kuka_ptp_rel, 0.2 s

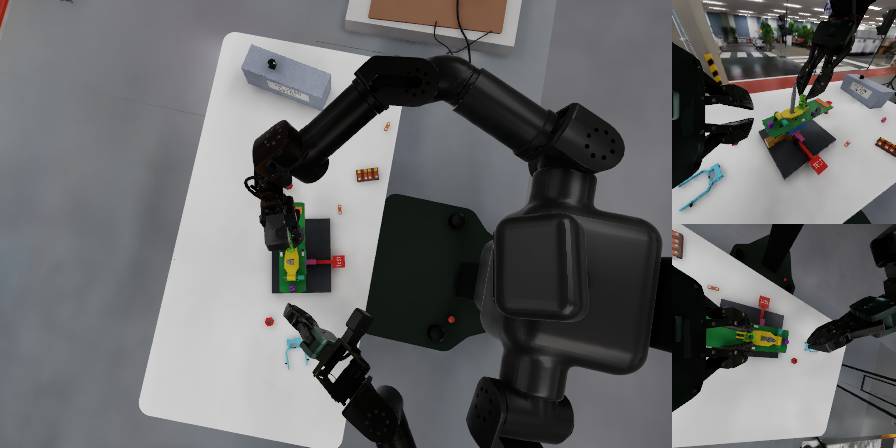R joints -100 -20 116 -73 -51 11 56, 493 29 164, -18 47 -86, 93 37 0, 19. L joints -14 76 -39 -140 -20 32 -27, 449 183 168, 66 -39 -65, -63 18 -75, 17. Camera 368 57 1193, 2 -11 -99, -98 -22 1

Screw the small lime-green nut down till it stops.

R: PTP_REL {A1 -1.26, A2 -2.49, A3 -0.67, A4 -6.27, A5 -4.41, A6 7.91, A7 -7.05}
R: GRIP(0.0)
L: GRIP(17.0)
